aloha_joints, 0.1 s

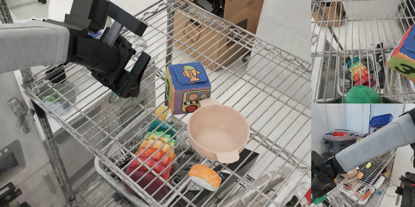R joints 24 154 122 -16 17 19, 583 221 32, 69 -1 -72, -3 -100 -1, 74. Camera 235 -228 605, 47 47 -75, 71 -71 0
[0.421, 2.694, 2.125, -0.284, 0.303, 0.337, 1.00]

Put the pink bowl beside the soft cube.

[0.413, 2.535, 2.060, -0.246, 0.295, 0.321, 1.00]
